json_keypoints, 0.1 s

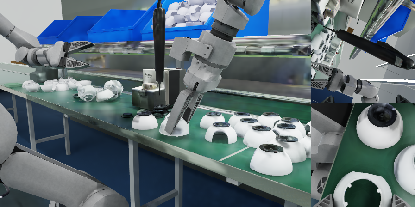R 423 -258 31, -11 43 -90, 97 24 0, 67. L 429 189 200, 30 -95 4, 39 17 91, 69. Camera -73 -722 224, 66 73 -20, 74 -67 -1
{"right": {"points": [435.6, -308.9, 138.7, 380.4, -268.3, 31.0, 464.9, -247.3, 30.8]}, "left": {"points": [392.0, 302.8, 194.4, 445.8, 196.0, 240.1, 411.2, 181.2, 159.1]}}

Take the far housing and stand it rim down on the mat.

{"right": {"points": [437.2, -308.6, 136.0, 384.9, -267.6, 28.0, 464.6, -247.6, 28.3]}, "left": {"points": [393.5, 302.7, 194.8, 447.1, 196.2, 241.6, 413.1, 181.0, 160.0]}}
